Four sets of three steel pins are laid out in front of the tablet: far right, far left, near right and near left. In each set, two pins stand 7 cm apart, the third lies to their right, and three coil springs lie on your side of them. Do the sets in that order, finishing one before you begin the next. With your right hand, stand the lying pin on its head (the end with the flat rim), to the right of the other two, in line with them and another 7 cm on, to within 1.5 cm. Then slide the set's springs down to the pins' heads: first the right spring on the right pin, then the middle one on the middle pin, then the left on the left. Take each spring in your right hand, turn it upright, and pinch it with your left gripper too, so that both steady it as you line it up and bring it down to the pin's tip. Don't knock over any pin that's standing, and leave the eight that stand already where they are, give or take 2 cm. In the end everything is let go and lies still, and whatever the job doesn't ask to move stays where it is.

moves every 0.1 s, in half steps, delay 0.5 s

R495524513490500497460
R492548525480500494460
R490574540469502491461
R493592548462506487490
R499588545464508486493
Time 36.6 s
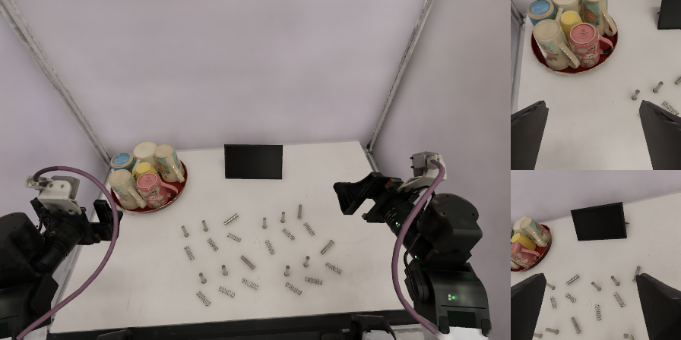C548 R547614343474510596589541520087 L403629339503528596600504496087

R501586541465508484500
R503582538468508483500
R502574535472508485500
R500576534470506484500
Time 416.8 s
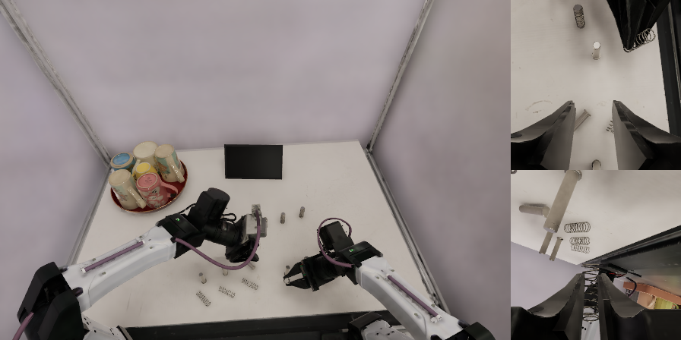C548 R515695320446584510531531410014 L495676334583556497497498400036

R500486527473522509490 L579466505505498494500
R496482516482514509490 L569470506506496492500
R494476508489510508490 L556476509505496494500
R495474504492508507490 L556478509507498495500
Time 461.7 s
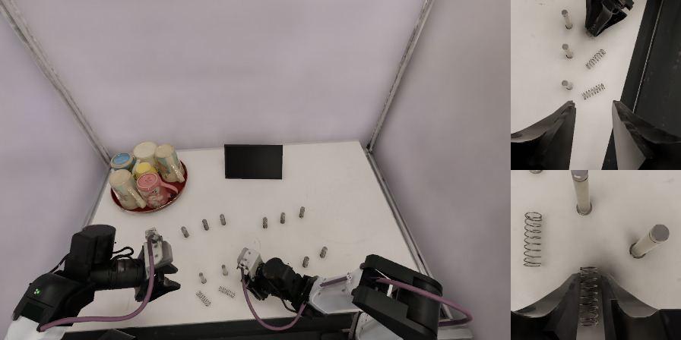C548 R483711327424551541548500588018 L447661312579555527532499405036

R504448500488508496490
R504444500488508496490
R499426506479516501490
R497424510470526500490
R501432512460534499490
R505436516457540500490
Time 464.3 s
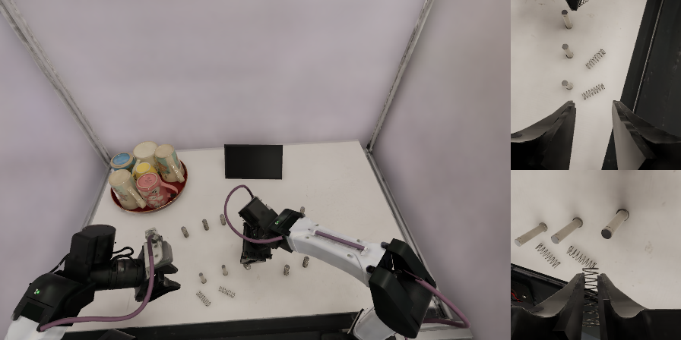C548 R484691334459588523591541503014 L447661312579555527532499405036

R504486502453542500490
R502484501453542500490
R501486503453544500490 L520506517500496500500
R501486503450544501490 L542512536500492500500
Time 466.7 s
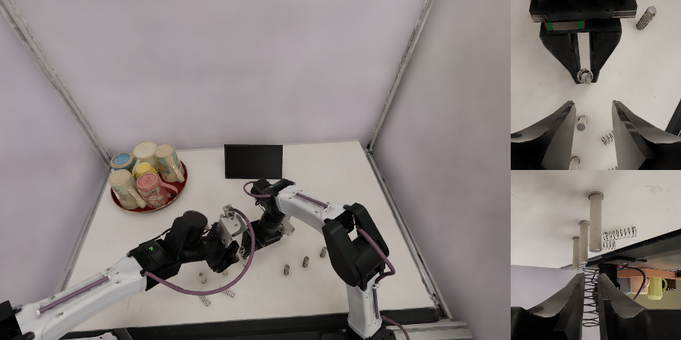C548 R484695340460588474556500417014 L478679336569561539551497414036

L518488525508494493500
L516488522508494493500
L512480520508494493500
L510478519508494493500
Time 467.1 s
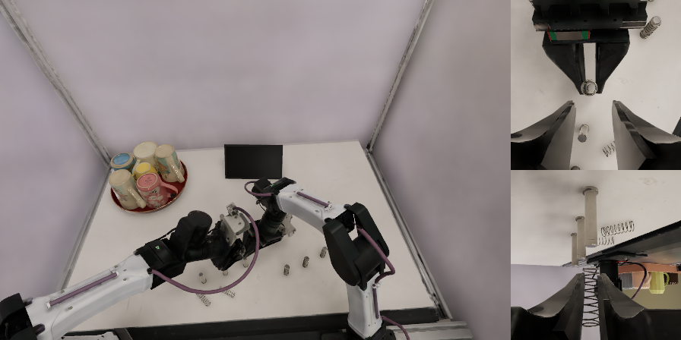C548 R484694340460587471554497416014 L480680338569560541553498415036

L509480518507494495500
L507480517507496495500
L508482515507496495500
L507484513505498494500
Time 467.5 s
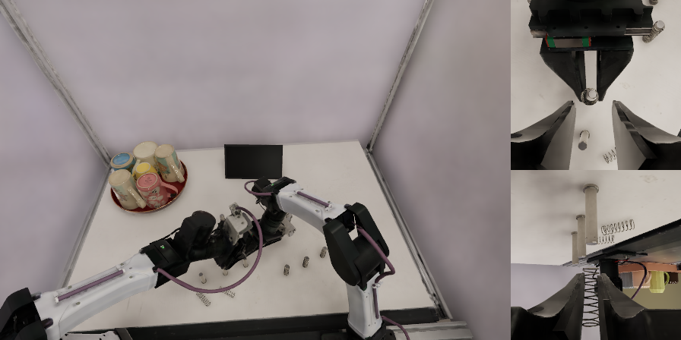C548 R484694340460587471554497416014 L482682339569560542553498415036

L504486509505498496500
L504490505
L501494503
L502496501
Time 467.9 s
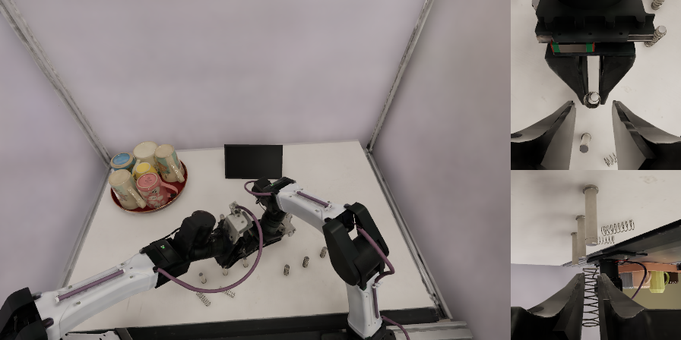C548 R484694340460587471554497416014 L482681340568559543554499416036

hold
hold
hold
hold
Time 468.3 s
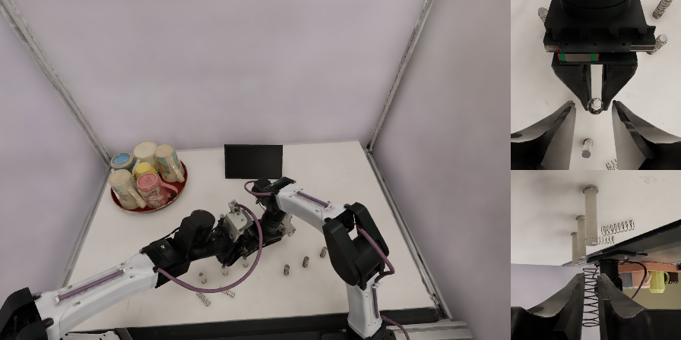C548 R484694340460587471554497416014 L483679341569556546555500417036

R503502499 L502510496
R504504497 L503518495501500498500
R504504497 L503522495504500497500
R504504497 L500528496
R504504497 L492534494
R504504497 L490534493
R504504497 L490530493496500503492
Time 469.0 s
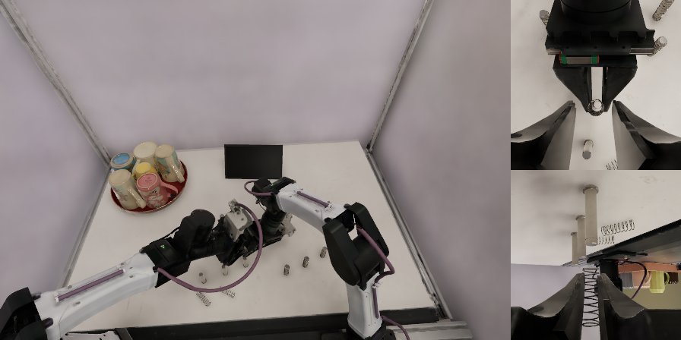C548 R484694340460587471554497416014 L483679341569556546555500417036

R504504497 L490530493496500503492
R504504497 L489530492495500504487
R504502497 L489532492495500504492
R501500498 L489528492495500504486
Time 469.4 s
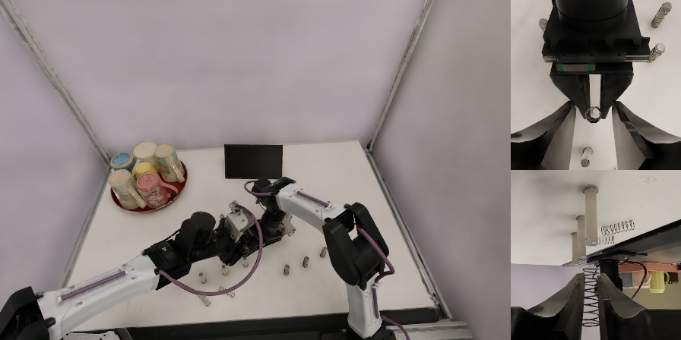C548 R484694340460587471554497416014 L485679342571552547555501417036

R500500500 L492516494496500503491
L496504498499500502494
hold
hold
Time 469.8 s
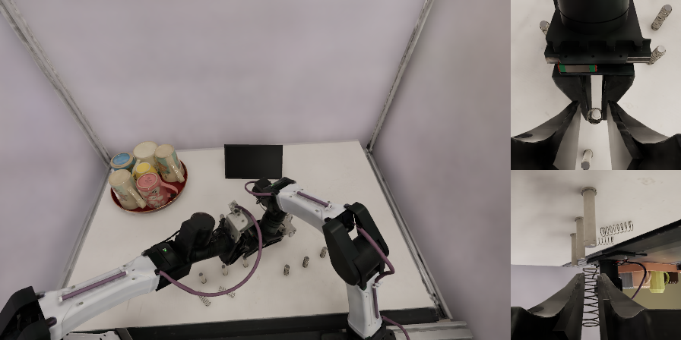C548 R484694340460587471554496416014 L485679342572551548555501417027

hold
R499504502 L500506500
R499510502 L500512500
R499516502504500502490 L500516500501500498500
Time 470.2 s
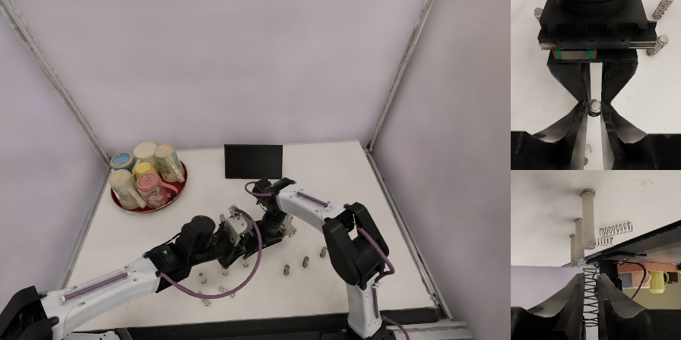C548 R485695339461587470554496416014 L484682341570554547555500417015

R499514502 L500514500
R499514502 L500516500
R501514503 L500514500
R502510501 L500512500
R502508501 L500510500
R502504501 L501506498
L501504498
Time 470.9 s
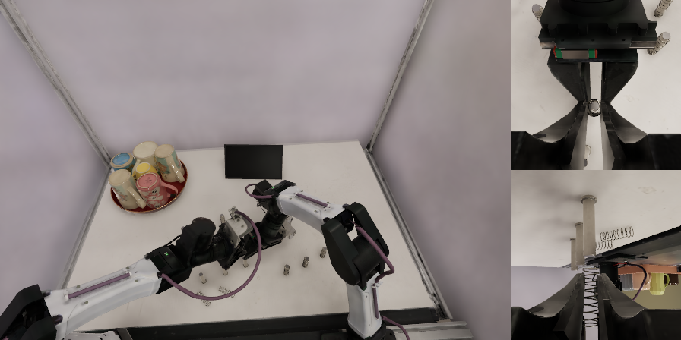C548 R484697339460587471554497416014 L484684341571553547555500416015

L501504498
hold
hold
hold
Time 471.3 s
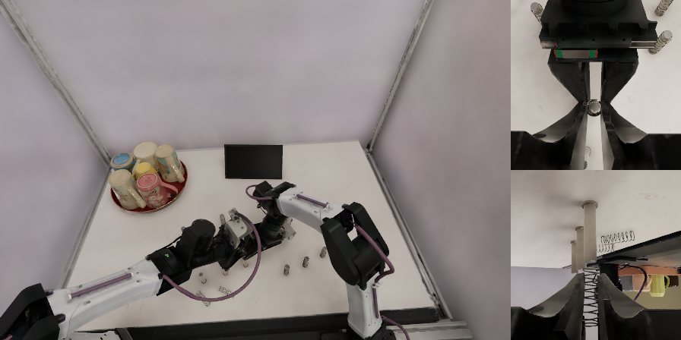C548 R484698339459587472554498416014 L484686340571553547555500416015

hold
hold
L500502500
hold
R500504500 L500504500
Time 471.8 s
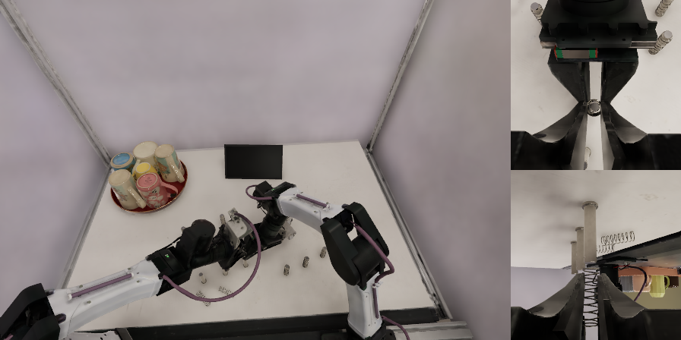C548 R485698339459587472554498416014 L484686341571553547555500417015

R500506500 L500506500
R501508498496500498490 L500508500
R499510497 L500510500498500504500
R499512497 L498512499
R499514497494500499490 L498512499
R498510495 L497510501
R497510496 L496510500
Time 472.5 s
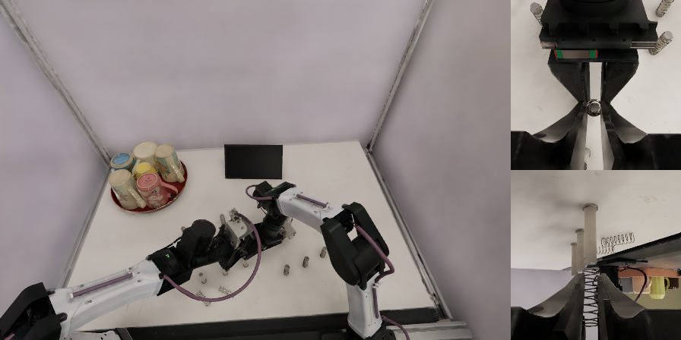C548 R485698340460587472554498416014 L484686341571552547555500417015

R497510496 L496510500
R497510496 L496510498
R497510496 L496510498
R497510496 L496510498
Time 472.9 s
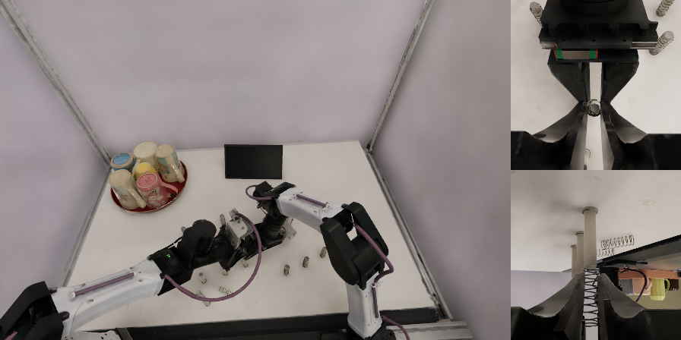C548 R485699340461588472554498416014 L484687341571553547555500417015

R497504496 L498504499
hold
R500496500 L498494499
R500496500 L497494501
R500496500 L497494501
R500496500 L498496499
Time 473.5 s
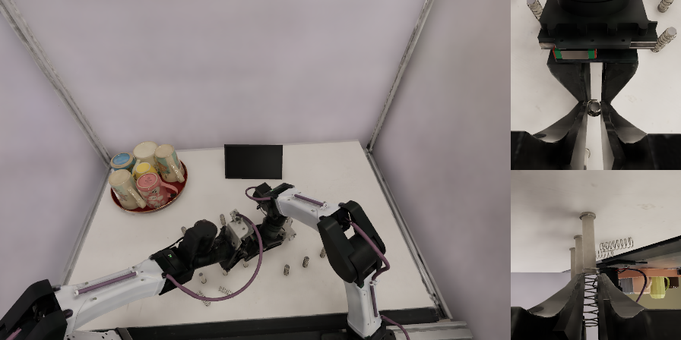C548 R485701339461587470554495416014 L484688341570554546555500417015

R500496500 L500496500
R500496500 L500496500
R500496500 L498496499
R500496500 L498496499
L498496499
L498496499
L499496502
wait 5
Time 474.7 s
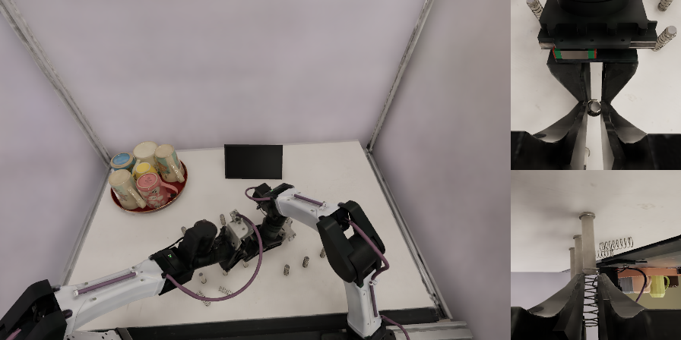C548 R485701339461587470554495416014 L484688341570554546555500417015

hold
R496500503 L505496503499502497500
R493502505498500504490 L511496506500502496500
R494504503 L511500506
R494506503 L512502504
R494508503 L512506504497502496500
R494510503497500501490 L512508504
R495508502497500501533 L512512504496502498500
R494506503497500501533 L512516504
R495502504497500501530 L513518505
R495498504 L516520508
R501488507 L518518509500502496500
R505476512 L520516513501502494500
R515464519 L519516512504502493500
R525458522 L518522509504502493500
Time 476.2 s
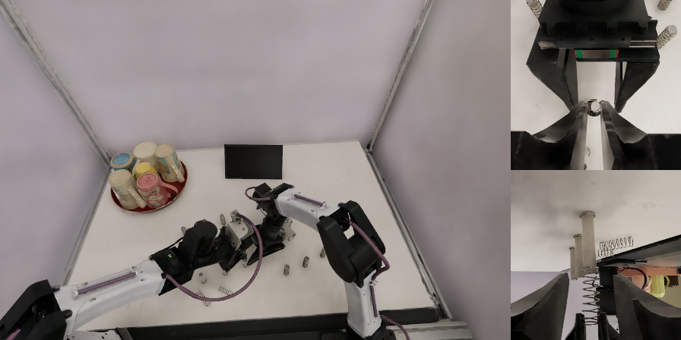C548 R485701339461587470554495416045 L484689341570555546555500417015

R534460525 L514530507501502494500
R540464523 L512534504
R529474513 L512532504499502497500
R516482504 L510530503
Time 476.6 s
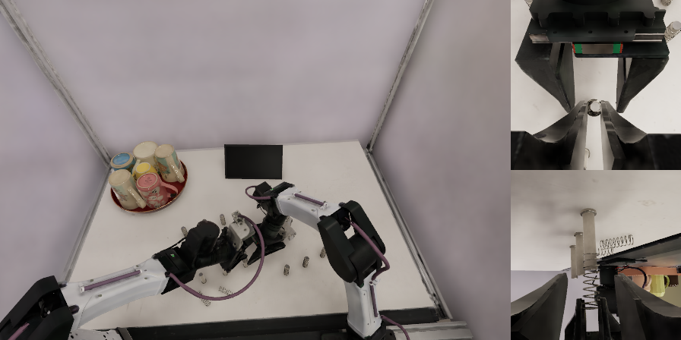C548 R485699340460587470554495416046 L484691341569556546555499417015

R504490497 L510526503499502497500
R497490496 L506528501498502499500
R496492500 L507522499
R495492502 L508516502
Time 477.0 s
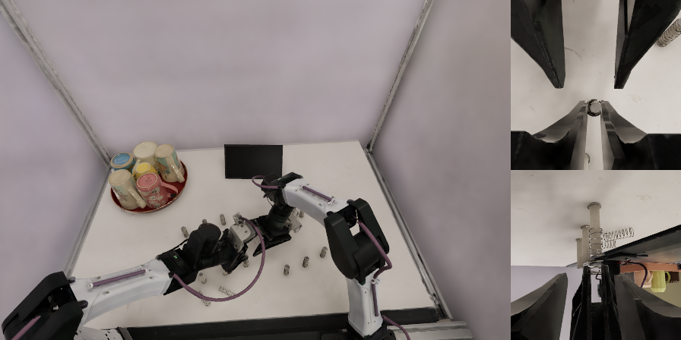C548 R490694345460587471553496415046 L484694341569556545555499417015

R496494500 L508514502
R496498498 L508514502
L508512502500502496522
L508510502499502497522
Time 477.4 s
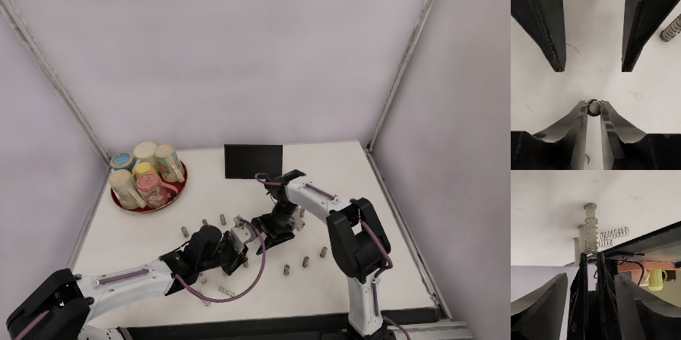C548 R492694345460587469553495416046 L484697341569557545555499417015

L508506502499502497517
L508496502
L507478499
L507464499
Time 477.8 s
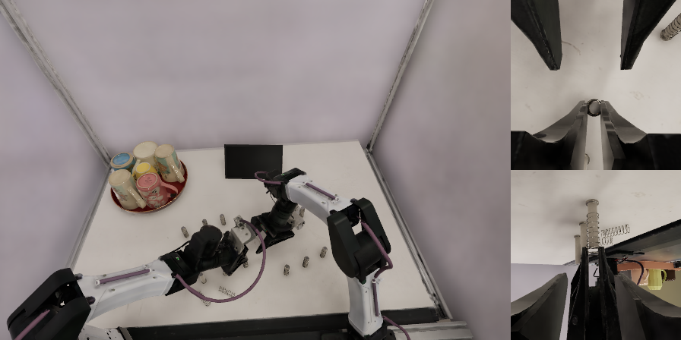C548 R492692345460587470554496416046 L484697341569557545555499417015

L500446496
L497426494501502494500
R490492497508490502500 L489410490504502493500
R483484493520482501500 L484406487504502493500
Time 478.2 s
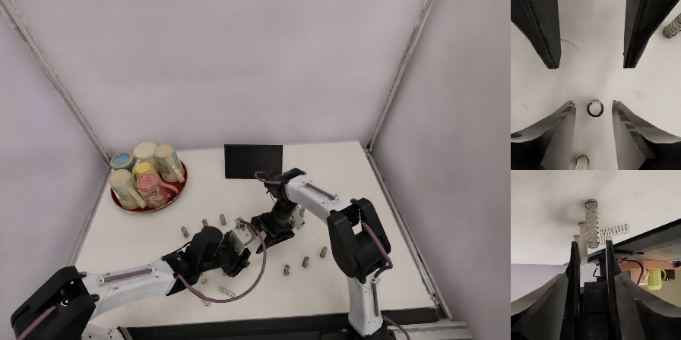C548 R492692345460587470554495416046 L484699341568558545555499417036

R480484487532472503500 L463420485
R482488482540466501500 L447432484499500497500
R489488487544468502500 L429446485
R495490493546470502500 L421454484498498499500
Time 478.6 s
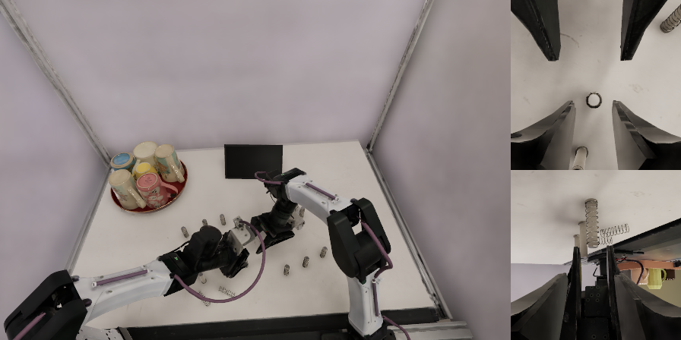C548 R492692345460586470554495416046 L483696340568559544555499417036

R499498497542474502500 L420470481
R501504498540476501492 L415488474495500502500
R498506499540476501492 L412504470492502503500
R497504501540476501494 L410510469491502504500
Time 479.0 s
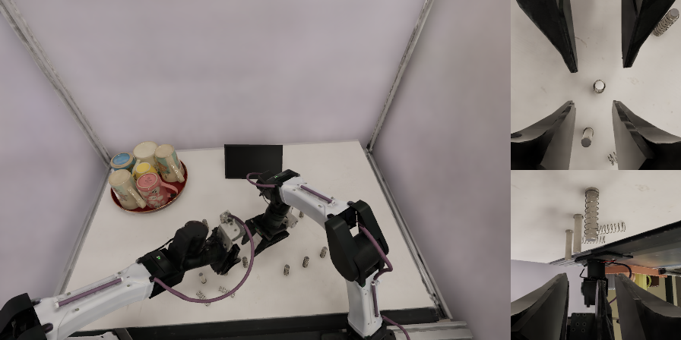C548 R488691342462588472564503424046 L477686338568556546556500417036

R495500502544476502500 L412508470492504503500
R495500502544474502500 L415508469492506503500
R496502503544476502500 L420510467493508501500
R494502503546474503500 L425512466491508500500
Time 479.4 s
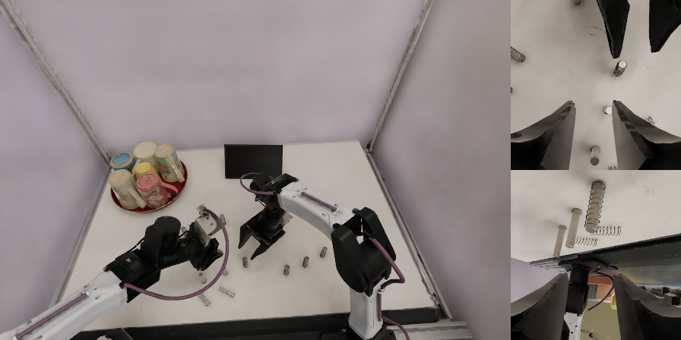C548 R486690339464591480574515434042 L464678339567553551560501420036

R492504503550470503500 L431512464491510500500
R487502502554468505500 L459512465492512498500
R485500503558466505500 L487512468492514498500
R484500505560466506500 L512506472493516496500
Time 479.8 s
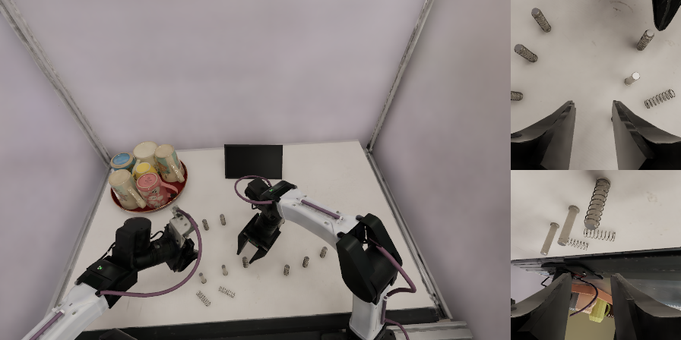C548 R485690336464593488581524447039 L448677338564554555565502424036

R484500510562466507500 L516504477494514495500
R483500511561466509500 L515502481496510495500
R481500515561466509500 L511502483496508495500
R478498516561466509500 L509502487496506495500
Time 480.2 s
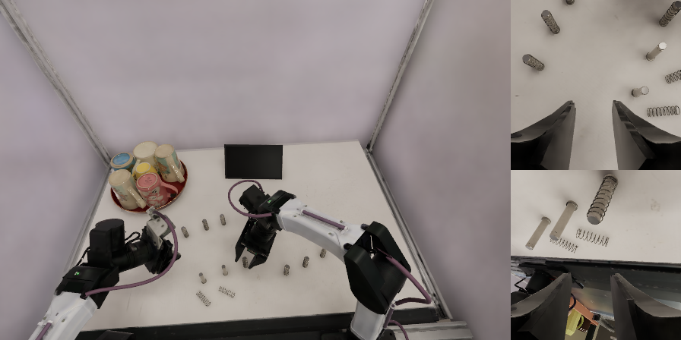C548 R483691332464593497588533465039 L435678337561555557567502426036

R477496515562466510500 L507502490496504498500
R477494515562466512500 L504502493
R474494516562468512500
R473492517562468514500
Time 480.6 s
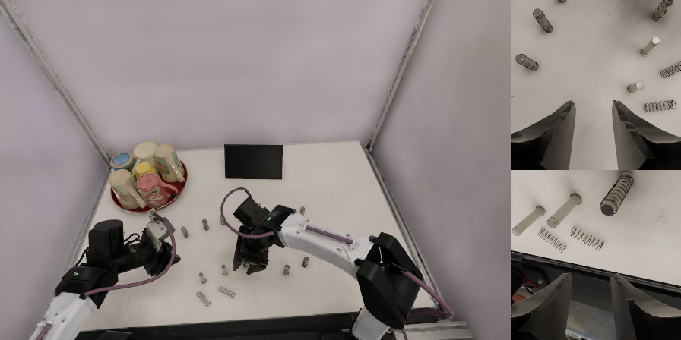C548 R482692328462592508591539490039 L436678336563556554564501423036

R470490518562468514500
R471490517562468514500
R467486519563468517500
R466486518563468517500
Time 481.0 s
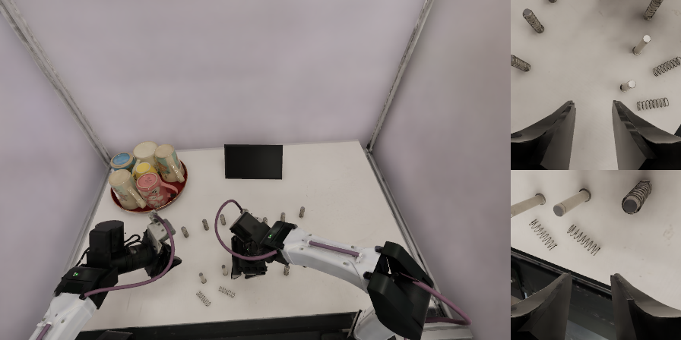C548 R480694325458589517590541513039 L437679334565556551562499422036

R466484518562470519500
R463482519562470519500
R461480518561470521500
R459480519561470521500
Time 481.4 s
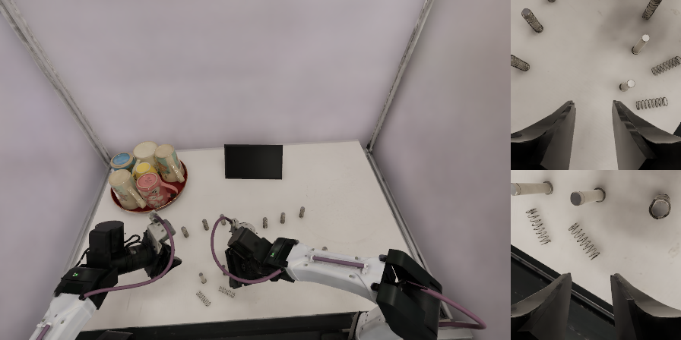C548 R478697321450583526583537541039 L437679334566556551562498422036

R459480519560470522500
R458480521559472522500
R457480523554474521500
R460480524548480520500
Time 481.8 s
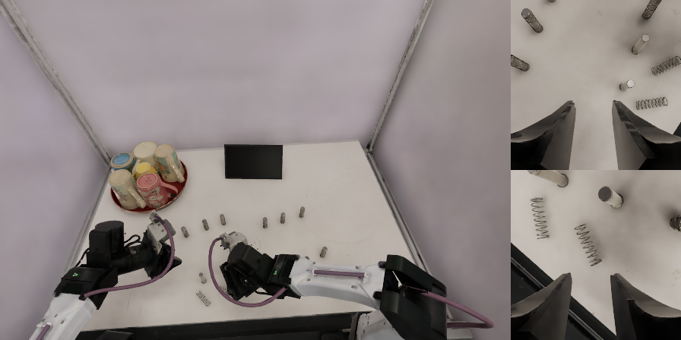C548 R475700318443576531572528564039 L437679334566556551562498422036

R466486525538488518500
R473494526530494516500
R475496526524498515500
R475498526522500514500
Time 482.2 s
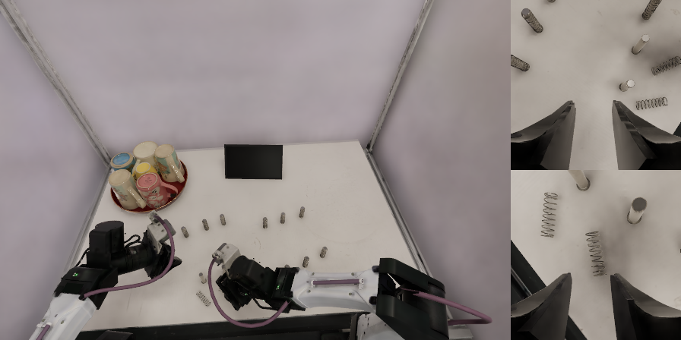C548 R472702317434567534557516581039 L437679334566556551562498422036

R477498522520500513500
R483492520518502514500
R488488519516502513500
R491486518513504514500
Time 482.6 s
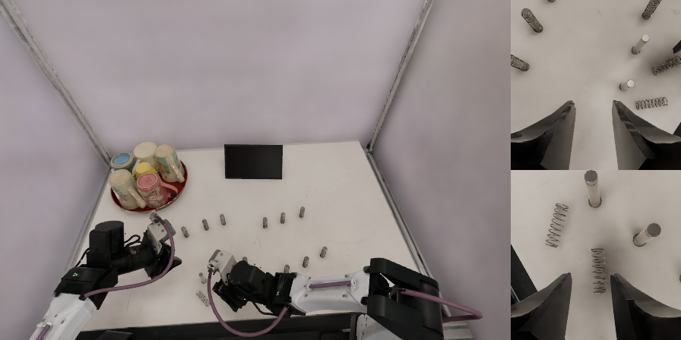C548 R468703317428560534547507588039 L437679334566556551562498422036

R491486518511506513500
R493488517511506510500
R494490515509506509500
R494490515509506509500
